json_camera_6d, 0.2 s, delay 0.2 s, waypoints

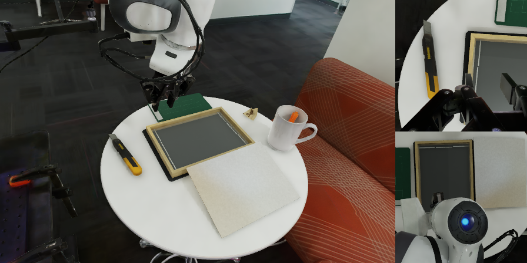R -92 -71 652, -29 57 77, 83 -26 50, 41. Camera 551, 9 -74 -67
{"arm": {"position": [-0.092, -0.071, 0.652], "rotation": [-0.483, -0.781, 0.396, 0.827, -0.260, 0.498], "gripper": 0.041}}

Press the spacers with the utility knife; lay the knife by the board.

{"arm": {"position": [-0.147, -0.058, 0.624], "rotation": [-0.444, -0.884, 0.146, 0.808, -0.324, 0.493], "gripper": 0.041}}
